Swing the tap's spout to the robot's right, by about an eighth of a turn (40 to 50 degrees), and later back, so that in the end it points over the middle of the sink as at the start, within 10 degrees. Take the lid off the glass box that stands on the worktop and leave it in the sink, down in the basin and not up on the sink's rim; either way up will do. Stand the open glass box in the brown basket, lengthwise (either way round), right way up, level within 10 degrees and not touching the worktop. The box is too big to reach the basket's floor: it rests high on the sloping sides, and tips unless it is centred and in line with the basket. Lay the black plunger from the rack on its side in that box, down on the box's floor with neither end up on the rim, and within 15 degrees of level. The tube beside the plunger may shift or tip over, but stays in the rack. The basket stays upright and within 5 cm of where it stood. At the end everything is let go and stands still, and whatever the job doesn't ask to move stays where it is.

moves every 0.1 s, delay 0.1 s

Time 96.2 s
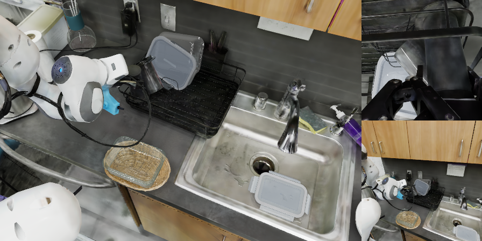C555 R461687431538572558416500555057e406564335

R511458499
R508443498
R504434494
R498429487498499502490
R494429480498499503490
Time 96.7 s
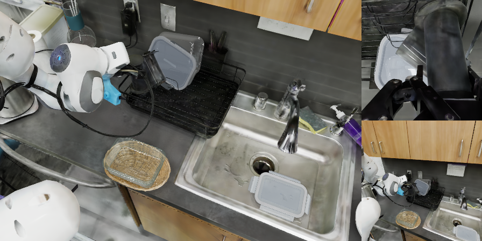C555 R463675434540570559417501555057e405559331

R493449478497500504490
R494469478497500504490
R496487481496499504490
R500495484497499503490
R502496486497500502490
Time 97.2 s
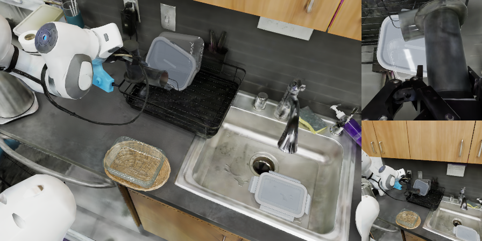C555 R462660432539570559417500555057e403549321

R501495489497500502490
R500494492498499502490
R497493495
R497494497
R498497498
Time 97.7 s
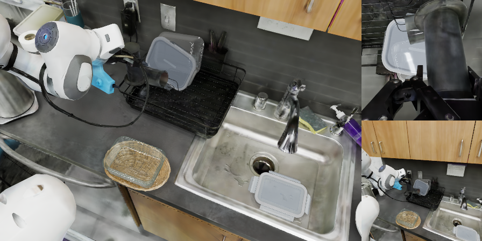C555 R462659429538572558416500555057e405547319

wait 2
R500502502
R500502502
R501502502
R501502502
R502502502
R502501502
R502501502
